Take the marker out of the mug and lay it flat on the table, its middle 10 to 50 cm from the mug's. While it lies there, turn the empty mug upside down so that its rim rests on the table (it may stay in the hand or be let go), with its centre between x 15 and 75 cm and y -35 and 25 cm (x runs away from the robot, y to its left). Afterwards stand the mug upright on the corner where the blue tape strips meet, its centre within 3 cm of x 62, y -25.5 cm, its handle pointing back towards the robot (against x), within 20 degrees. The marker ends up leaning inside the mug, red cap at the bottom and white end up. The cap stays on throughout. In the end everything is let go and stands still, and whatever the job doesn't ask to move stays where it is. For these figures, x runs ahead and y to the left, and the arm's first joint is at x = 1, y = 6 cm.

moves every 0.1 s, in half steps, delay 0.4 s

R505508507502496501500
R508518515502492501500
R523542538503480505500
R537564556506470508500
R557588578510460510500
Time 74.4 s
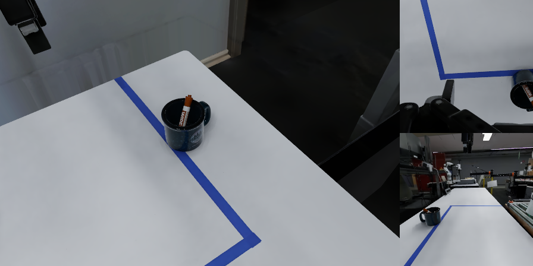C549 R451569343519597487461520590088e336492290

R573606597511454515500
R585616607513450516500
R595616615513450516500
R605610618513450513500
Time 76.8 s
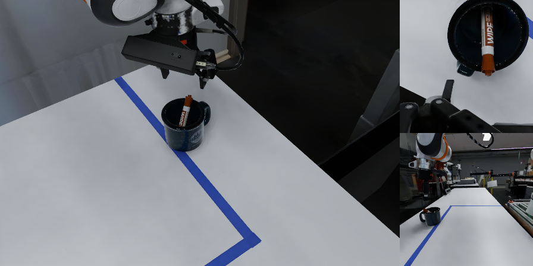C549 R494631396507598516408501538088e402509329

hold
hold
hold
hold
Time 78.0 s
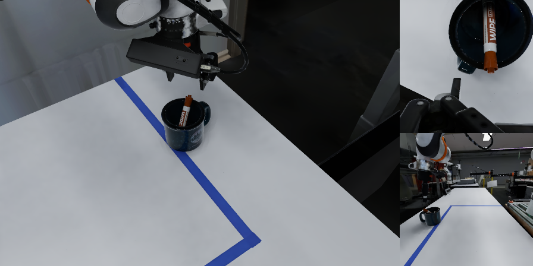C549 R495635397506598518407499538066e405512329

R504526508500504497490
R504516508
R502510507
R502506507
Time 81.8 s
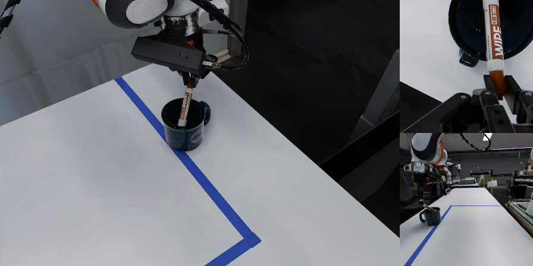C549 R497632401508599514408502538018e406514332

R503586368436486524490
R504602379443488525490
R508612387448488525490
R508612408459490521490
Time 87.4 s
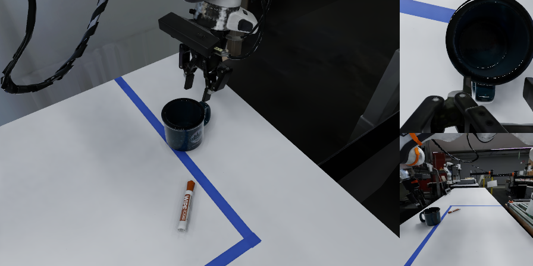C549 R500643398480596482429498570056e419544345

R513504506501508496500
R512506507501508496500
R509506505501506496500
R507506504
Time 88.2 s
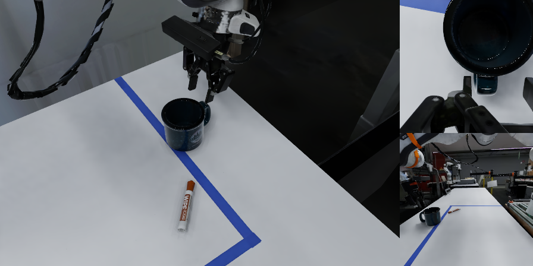C549 R502645400481597484432499573056e420547345

hold
R503506500
R506514499
R512536505498500499500
R516556508
R515572510498502499495
R514580509498500499495
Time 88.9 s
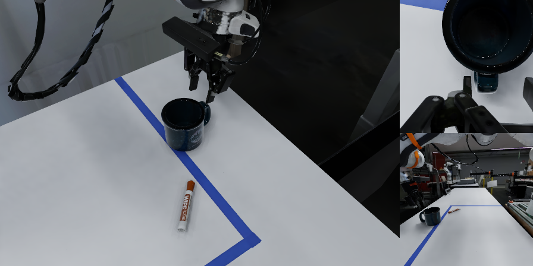C549 R503646401481597485432499574056e420548346

R512572505498500499495
R510560503
R509544502
R507532501
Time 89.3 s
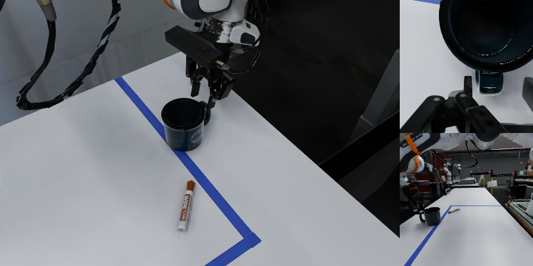C549 R503653401481597484433499574053e421553346

R506522499
R503516500
R503510500
R501508498
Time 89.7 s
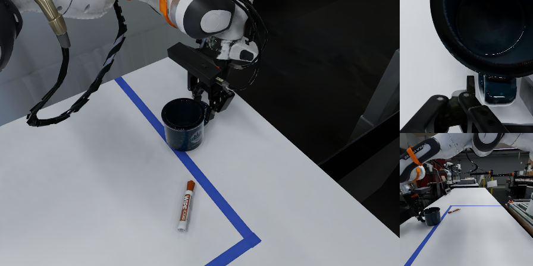C549 R504662401481597484433499574050e422561347

R501504498
hold
hold
hold
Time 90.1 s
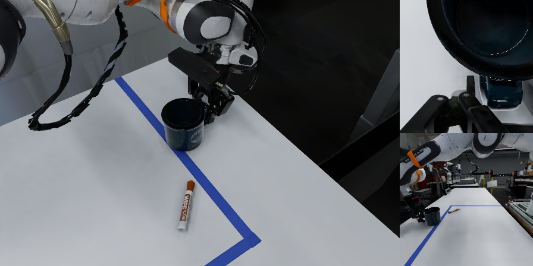C549 R504665402481597484433499574050e422563347

R501502498498500499460
R501502498498500499460
R501502498498500499460
R501500498500500500461
R500500500500500500470
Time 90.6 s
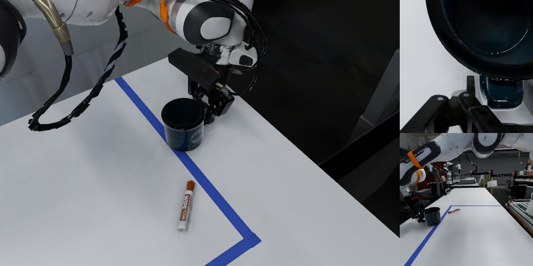C549 R504665402481597484433499574049e422563347

R498500499500500500474
R498500499500500500474
R498500499500500500474
hold
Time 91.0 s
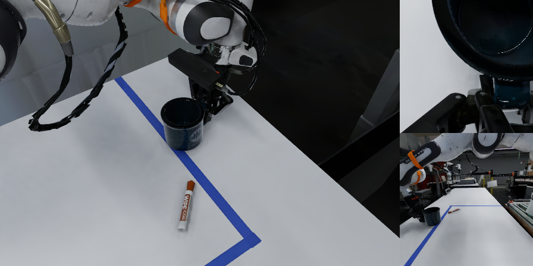C549 R504665401482597484433500574025e422563347

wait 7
R498488499
R498478499
R502444494501500498490
R508410491503502497490
R528378476509520489490
R545356462514538483490
R558362442518556476490
R562378429521570471490
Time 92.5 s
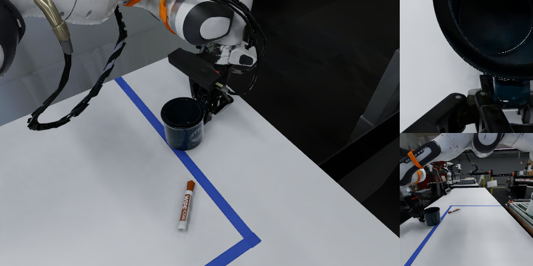C549 R505664402483597485433500574025e422560346

R558404421521580465490
R550422417519586461490
R543436416512588458490
R538442417509588455490
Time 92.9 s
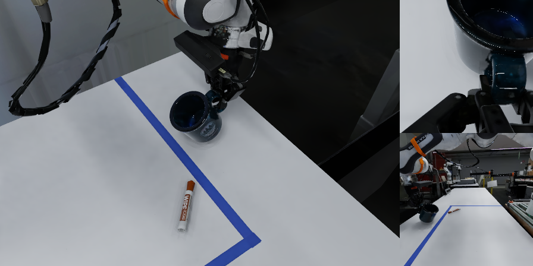C549 R518647397496600496452502588025e421545342

R532446420503586453490
R534448422497582451490
R534450422488578451490
R537452421486576452490
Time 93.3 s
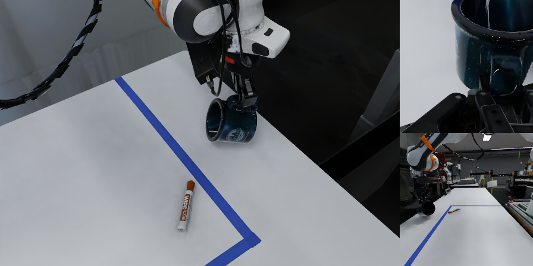C549 R529641386516599500489502599025e417533339

R539454421480572449490
R548460420474570447490
R549466419465566448490
R549468419460562448490
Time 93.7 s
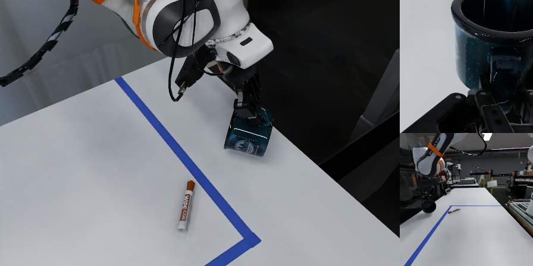C549 R533638374537592486531502595025e410529345

R547466422451554449490
R546462426444548448490
R538462433438534446490
R530464439434520445490
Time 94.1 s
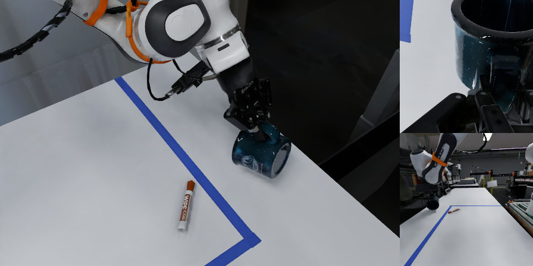C549 R535637359546579460564501577025e403535356

R515468460433508449490
R502468478433502452490
R491474524454500467490
R483478558477498481490
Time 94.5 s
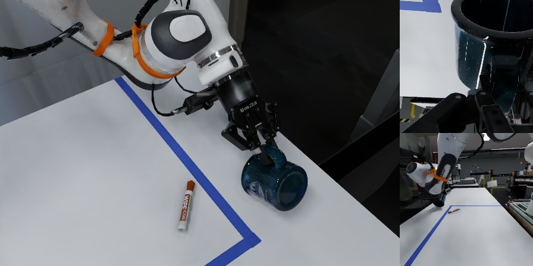C549 R537637345547556432581502558025e400551365

R473492586500498497490
R466504597516500508490
R458516600527502515490e497442497
R449528603535506521490e502430494
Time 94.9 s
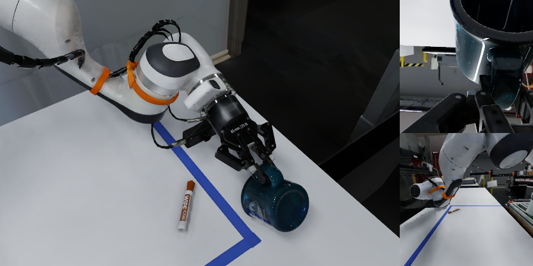C549 R535640338553528420583502556025e395567371

R445534600535506524490
R446536596535506524490
R453540585531506523490
R459546575526506522490
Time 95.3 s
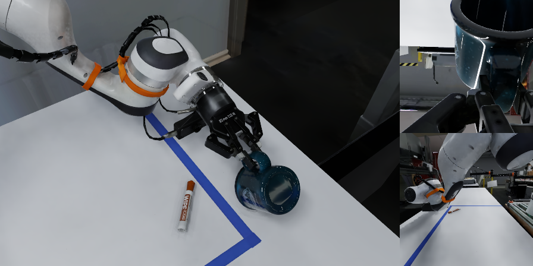C549 R530643349555531423581501558025e391568373

R467552561522506521490
R477558553519504518490
R486550543516504516490
R492542535511504512490
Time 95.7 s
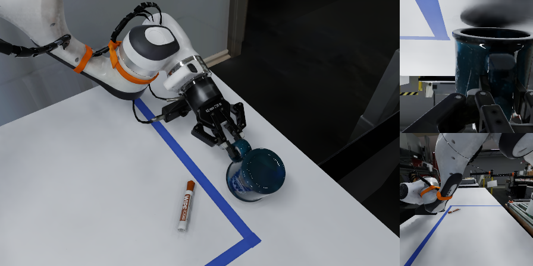C549 R522650360552546428582499558025e390562373

R500530528508502509490
R504524524506502508490
R506518524505502507490
R508514522503502505490
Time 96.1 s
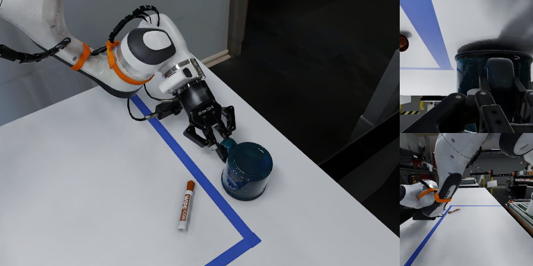C549 R518659366548553431582499557025e391562373

R507510519503502505490
R507510519503502505490
R507510519503502505490
R507510519503502505490
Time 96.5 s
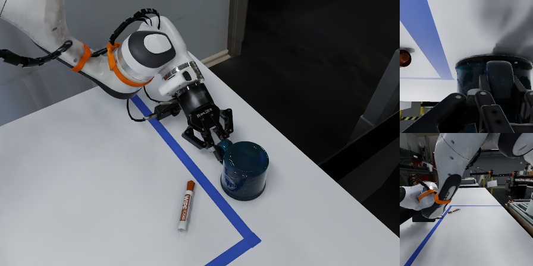C549 R517662367547555432582500557025e392562373

R507510519503502505490
R507510519
R507510519
R505510519
R505510519
R503510518
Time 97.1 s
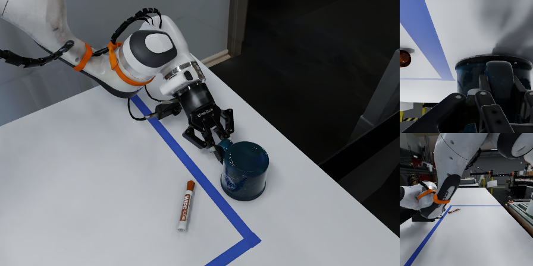C549 R517662367546556431583500556025e392563372

R503510518
R503510518
R503510518
R503510518
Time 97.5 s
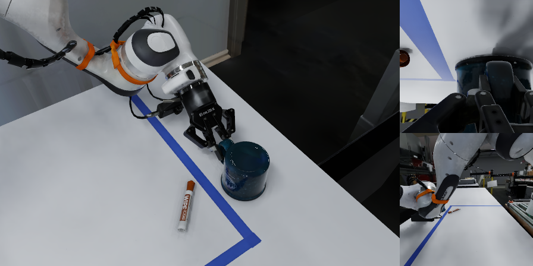C549 R517662367545556431584501555025e393563372

R504498517
R505486512
R506450505505496504490
R505416497507498504490
R499378479518508510490
R488346461528518516490
R477342447541530523490
R465352439551540529490
R459378440558548530490
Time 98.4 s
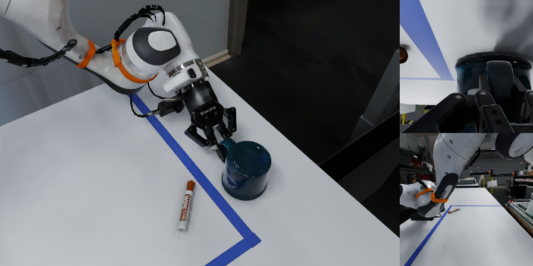C549 R518660367544558431584500554025e394561371

R457402446565550528490
R463422457567552522490
R471432460568552518490
R478444464571554512490
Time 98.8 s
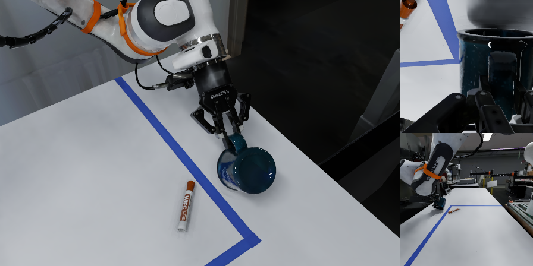C549 R520642359528573438592498540025e397545365

R486452467573554506490
R492460472574554499490
R499464476573554493490
R508470481574554486490
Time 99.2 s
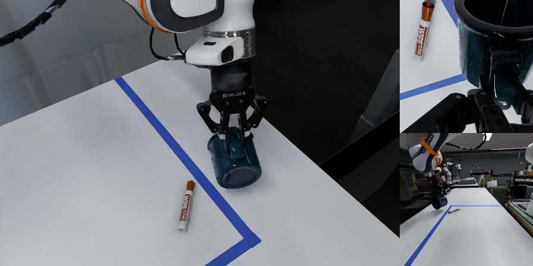C549 R519634350506592462599498511025e404531352

R511476483573554480490
R517480486570552475490
R518482484565550471490
R519486487560546469490
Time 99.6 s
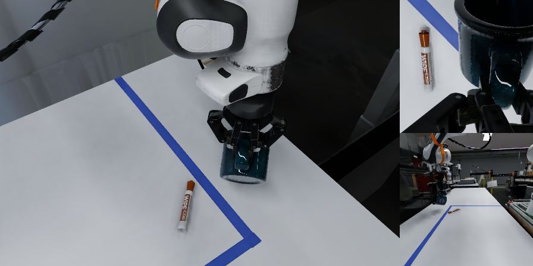C549 R522632344500600497598499480025e410523340

R519486490555542468490e494460432
R518488491548538467490e497468438
R519488490544536466490
R519486490539532465490
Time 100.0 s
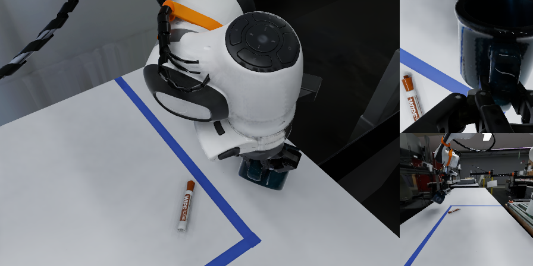C549 R530634339520592533587499450025e413519328

R519486490537528465490
R520492488533524463490
R521502487532524462490
R513510485533516460490
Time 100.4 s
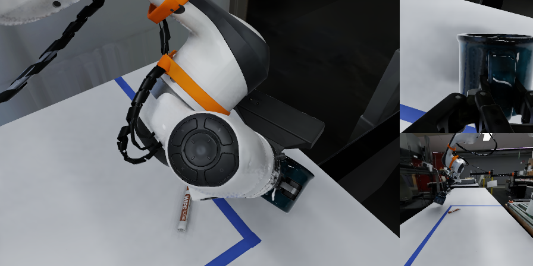C549 R536637337541578547576500435025e416519321

R506514484532510459490
R476520472523504469490
R450522464514502480490
R425520459506500489490
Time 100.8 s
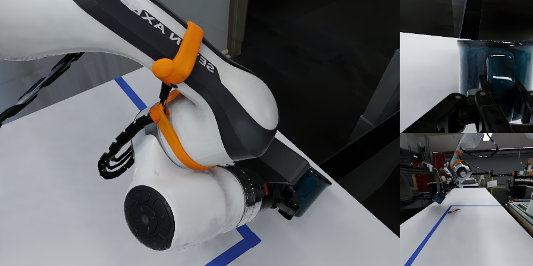C549 R542639334564555554564500423025e420522314

R408526455
R393536450
R384544445495498506490
R386548447496498507490
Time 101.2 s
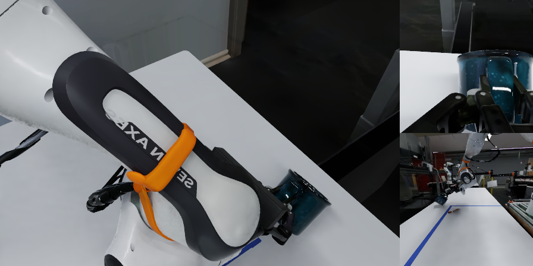C549 R541643329572540557562500421025e423525310

R391548453496498507490
R403552466496498507490
R414560475496496507490
R429560488498496506490
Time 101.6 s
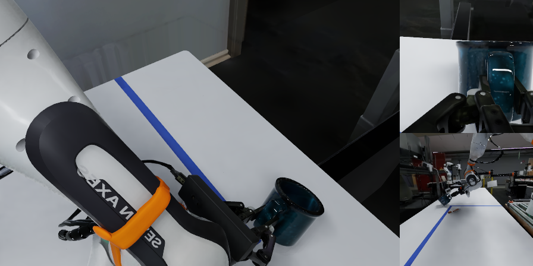C549 R531649319574538556561499421025e424524306

R440562494498496506490
R450554500498496506490
R456546503498496506490
R464534506498496506490e503506500
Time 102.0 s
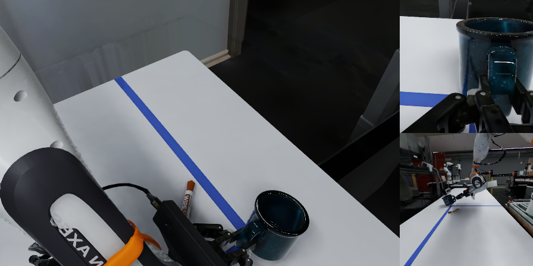C549 R522655313574538556561499420025e425526303

R468524507498496506490
R471516510498496506490
R473512511499496504490
R474512510498496506490
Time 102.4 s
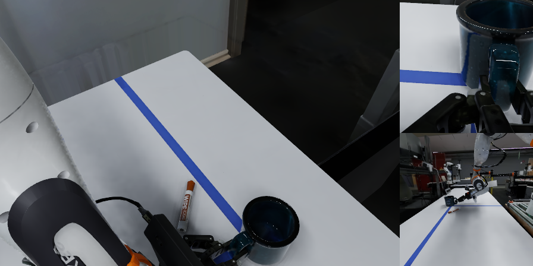C549 R520661312574539556561499421025e426528302

R474512510498496506490
R474512510498496506490
R474512510498496506490
R475512511497496503490
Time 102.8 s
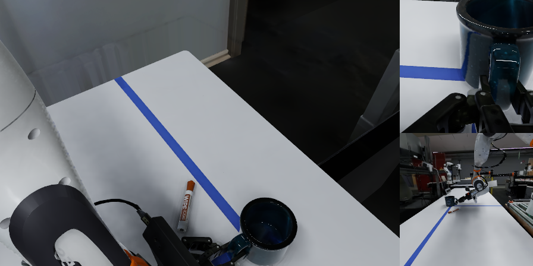C549 R519662312574539556561499420025e427529301

R478510511499496504490
R478510511499496504490
R480510509
R482510509
R482508509499496504522
R482508509499496504522
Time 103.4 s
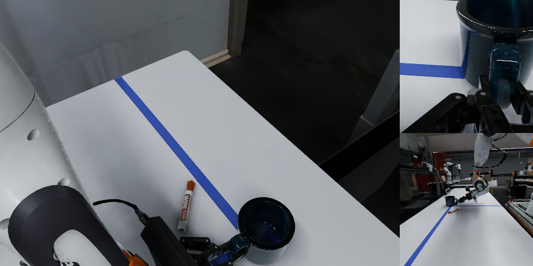C549 R518662312573539556561499421025e427529301

R482508509499496504522
R488502505497498503516
R494490495499500502507
R495480488
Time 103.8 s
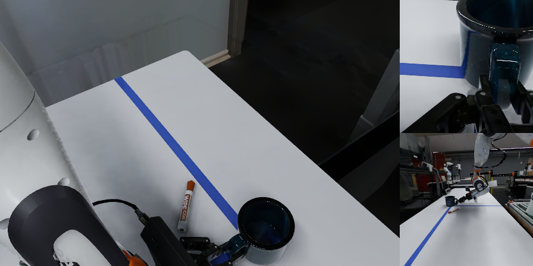C549 R518662312573539556561499421028e427529301

R478458474
R459438461
R438420465487494510500
R422408475476488519500
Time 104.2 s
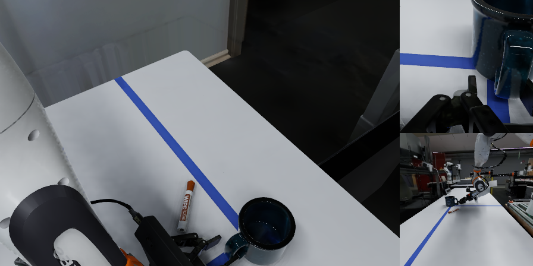C549 R515664313571541557563500422047e426528302

R420412496464480530500
R422418519461476538500
R432430538460472539500
R441444542458470538500
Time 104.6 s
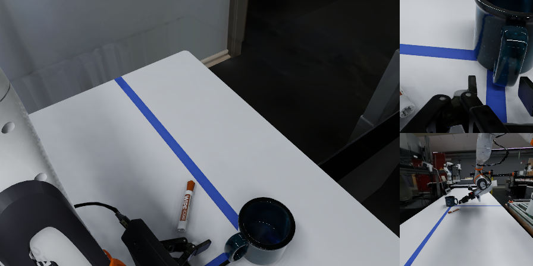C549 R508661309568546557565498424047e422523301

R451460543461468535500
R461470541460468532500
R472480540464468527500
R481484542467468524500
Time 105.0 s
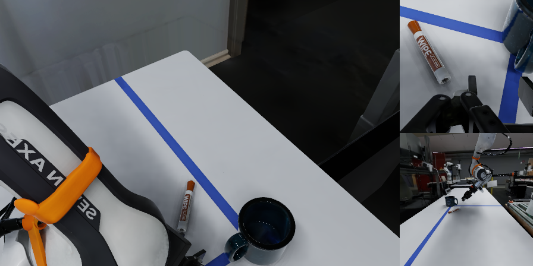C549 R495652312545572553579495440047e409509306

R493490543471470520505
R505492544474470515505
R521498541478476511500
R529506537482478509500
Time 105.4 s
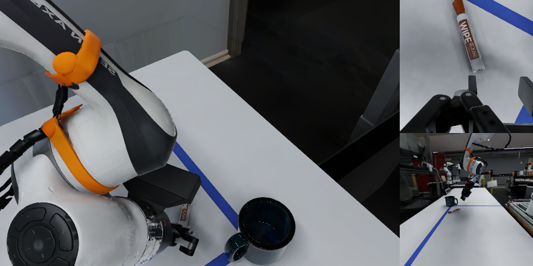C549 R490649318524587544590497457047e403504311

R529514524488488505500
R527522515493494505500
R523518504
R521512497499504504500
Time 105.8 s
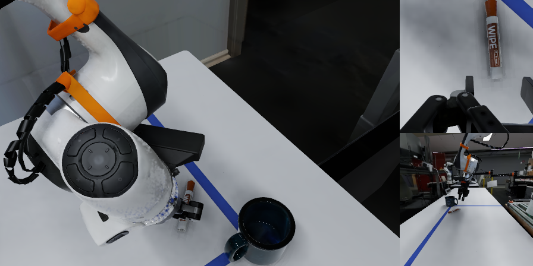C549 R488648327509594533598498478052e402504316

R521506497500506503500
R518500500500506503500
R518500500500506503500
R517498501500506503500
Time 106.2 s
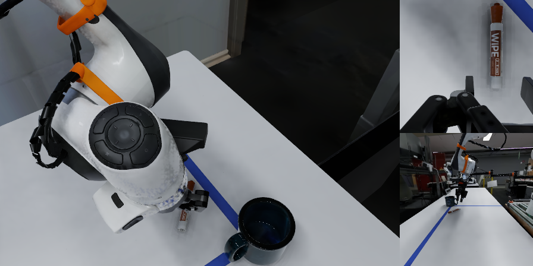C549 R489651329507595530599498483052e403506318

R514500501502504504500
R507502504
R503502503
hold
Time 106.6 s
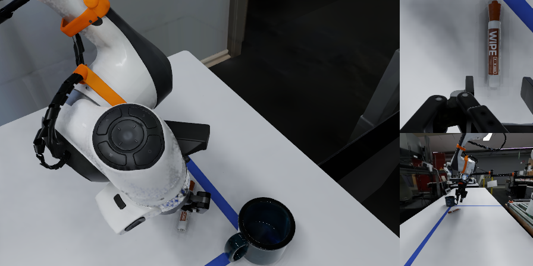C549 R490651328507595530598498482052e404507319

hold
hold
hold
hold
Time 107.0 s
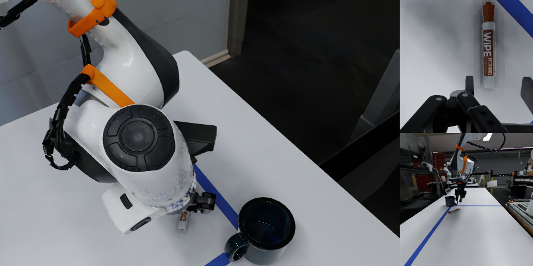C549 R492651328506595530598500481052e405508319

hold
R498510496
R499520494
R499550492500498500493
R500576490501496498493
R505586494501496496492
R511588496
R516572500501498493494
